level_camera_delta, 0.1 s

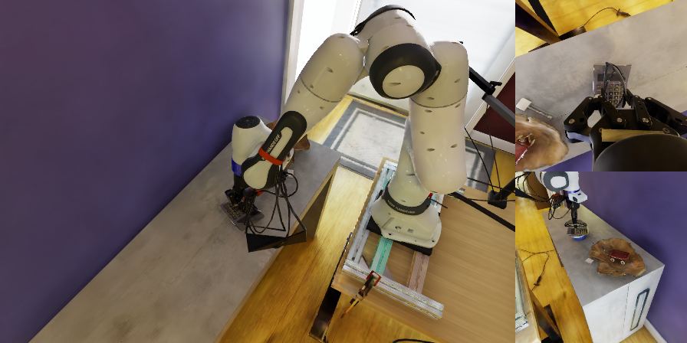R -51 932 591, -6 99 -14, -80 -14 -58, 49. Camera 1032, 0 79 62, 100 0 0

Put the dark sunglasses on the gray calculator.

R491506501501500501460
